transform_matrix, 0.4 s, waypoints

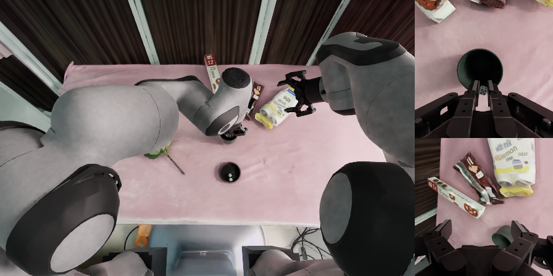R 556 -306 202, 34 54 -77, -76 -31 -57, 85. L 472 -116 105, 3 0 -100, -51 -86 -1, 12. Camera 119 -53 857, 40 2 -91, -2 -100 -3
right matrix: 0.547 -0.763 0.345 0.556 -0.779 -0.314 0.542 -0.306 -0.305 -0.566 -0.766 0.202; gripper: 0.085
left matrix: 0.860 -0.509 0.028 0.472 -0.509 -0.861 -0.001 -0.116 0.024 -0.014 -1.000 0.105; gripper: 0.012

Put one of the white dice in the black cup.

left matrix: 0.887 -0.462 0.003 0.486 -0.462 -0.887 -0.001 -0.115 0.003 -0.001 -1.000 0.102; gripper: 0.000
